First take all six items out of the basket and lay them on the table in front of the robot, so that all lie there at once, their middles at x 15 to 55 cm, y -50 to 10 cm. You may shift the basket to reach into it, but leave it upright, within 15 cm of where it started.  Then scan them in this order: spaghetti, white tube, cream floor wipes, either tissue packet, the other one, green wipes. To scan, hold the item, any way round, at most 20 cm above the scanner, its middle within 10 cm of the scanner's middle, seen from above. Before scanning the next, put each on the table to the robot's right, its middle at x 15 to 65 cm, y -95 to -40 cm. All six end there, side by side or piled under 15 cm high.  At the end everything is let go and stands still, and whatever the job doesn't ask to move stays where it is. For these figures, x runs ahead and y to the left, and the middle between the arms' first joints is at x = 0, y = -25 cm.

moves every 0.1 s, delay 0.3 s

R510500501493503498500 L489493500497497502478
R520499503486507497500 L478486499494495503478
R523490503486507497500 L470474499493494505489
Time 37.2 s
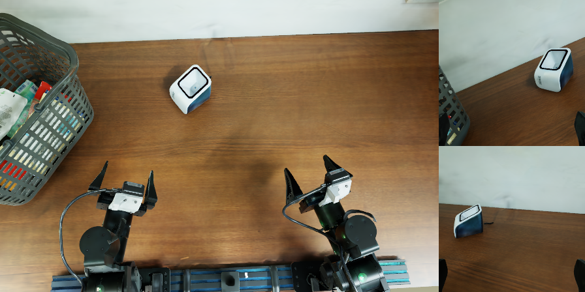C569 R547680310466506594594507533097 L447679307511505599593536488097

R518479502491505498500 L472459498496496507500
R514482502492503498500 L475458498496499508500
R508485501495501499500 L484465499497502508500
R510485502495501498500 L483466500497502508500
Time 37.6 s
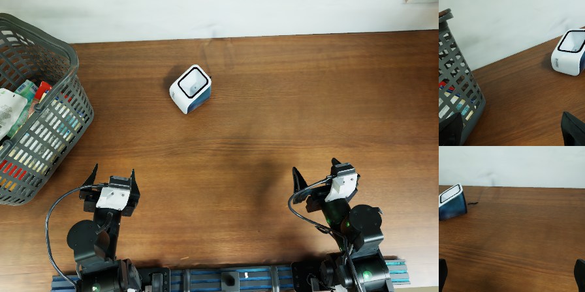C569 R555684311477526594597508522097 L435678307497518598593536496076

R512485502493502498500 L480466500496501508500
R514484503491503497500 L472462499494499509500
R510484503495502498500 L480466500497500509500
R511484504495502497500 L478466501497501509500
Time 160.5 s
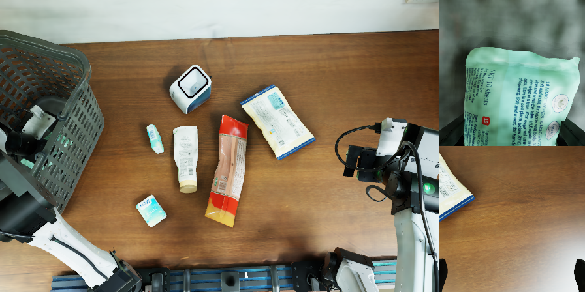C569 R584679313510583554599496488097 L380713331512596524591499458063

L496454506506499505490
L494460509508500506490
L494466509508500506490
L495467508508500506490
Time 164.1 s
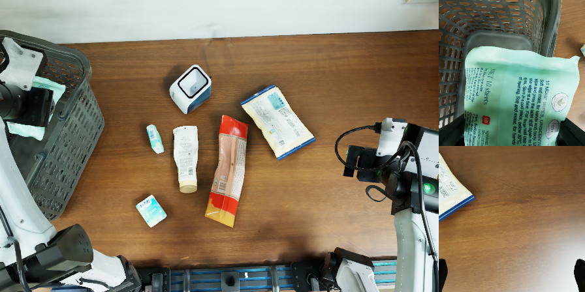C569 R584679313510583554599496488097 L411644327489589544598518489063

L526513482500481502490
L525516482499481502490
L521522484499480502490
L518527486499479501490
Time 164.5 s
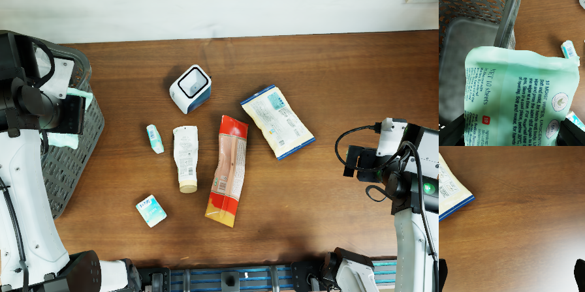C569 R584679313510583554599496488097 L427648322486591540599515500063

L515530487499479501490
L509534489499479501490
L504538491499479501490
L500539492498480501490
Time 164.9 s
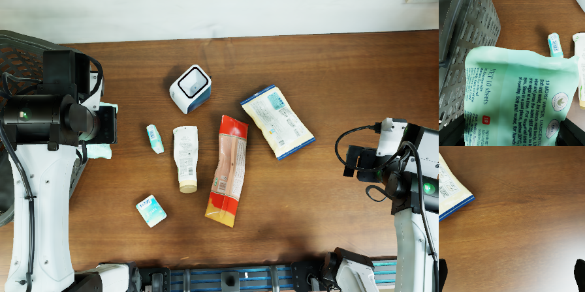C569 R584679313510583554599496488097 L437655319484592535598513511063

L497541492498481500490
L495542494498482500490
L494542493497483500490
L492542494497485500490
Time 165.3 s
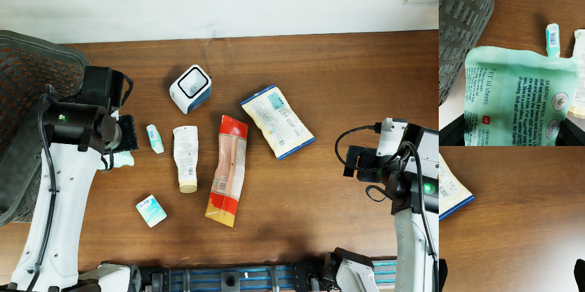C569 R584679313510583554599496488097 L441670319482594528595510530063

L491545495496486500490
L490547495495487500490
L489550495494487499490
L487551495494487498490
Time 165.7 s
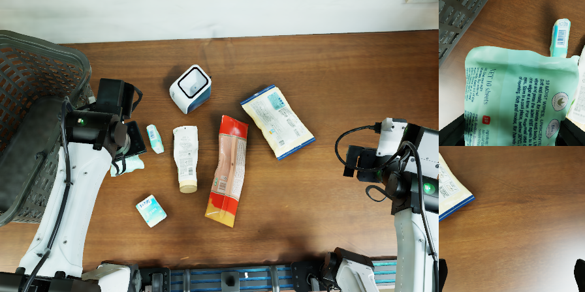C569 R584679313510583554599496488097 L441681319481595525591507541063

L485550494494487498490
L485550494493488498490
L484550494493489498490
L484549493494490498490
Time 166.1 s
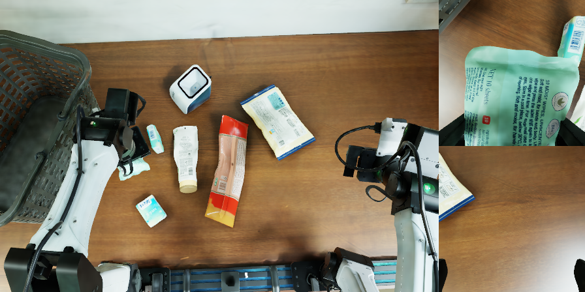C569 R584679313510583554599496488097 L439695320483596520586505550063

L484548491494492499490
L484544491494493499490
L485540490494494500490
L487534489495495500490
